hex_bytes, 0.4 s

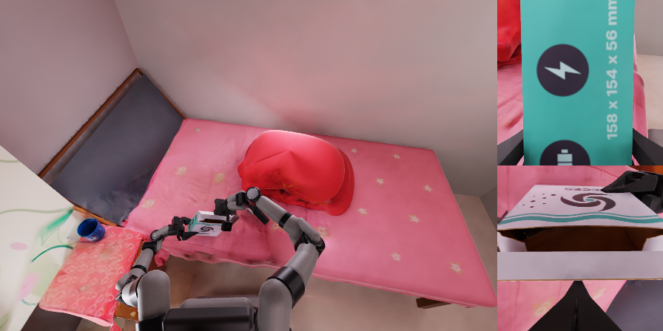R -127 1001 496, -50 86 10, -86 -49 -15, 0. L -246 1123 472, 99 5 14, 14 1 -99, 56. Camera 1214, 2 79 62, 100 -2 0

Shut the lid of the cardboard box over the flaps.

8688338888328827EFFFF8008008008008008006BC
